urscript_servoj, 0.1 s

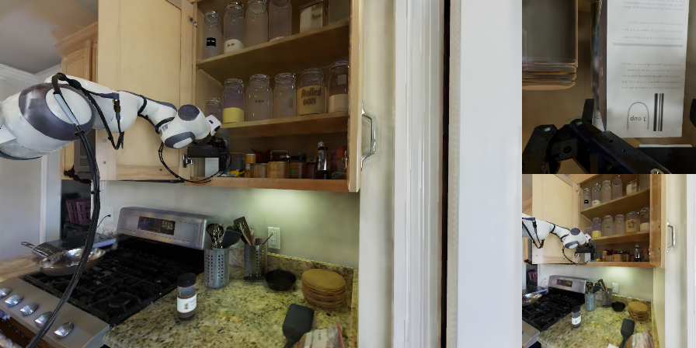R joints 32 32 -28 -65 71 159 -60, 874 204 652, 88 41 -26, -43 90 -2, 88. Camera 44 -480 530, 90 44 0, 44 -90 1
servoj([0.5542, 0.5522, -0.4803, -1.1282, 1.2367, 2.7767, -1.0481])
rq_move(1)

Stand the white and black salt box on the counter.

servoj([0.5068, 0.6713, -0.4935, -0.9551, 1.2048, 2.7147, -0.9426])
